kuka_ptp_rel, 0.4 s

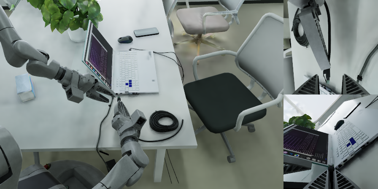R joints -65 -13 7 -100 35 -38 45, 495 -57 75, 60 77 -19, 47 -54 -70, 6. L joints -49 43 140 -138 -5 47 2, 480 -12 101, 54 -46 -71, -47 53 -70, 39. Camera 23 -557 869, 53 42 -73, 62 -79 0

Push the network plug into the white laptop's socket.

R: PTP_REL {A1 -1.45, A2 -0.03, A3 -1.70, A4 -1.78, A5 -3.81, A6 4.57, A7 -1.16}
R: GRIP(0.0)
L: PTP_REL {A1 -7.22, A2 5.58, A3 6.64, A4 -8.96, A5 2.35, A6 1.72, A7 -0.41}
L: GRIP(39.8)
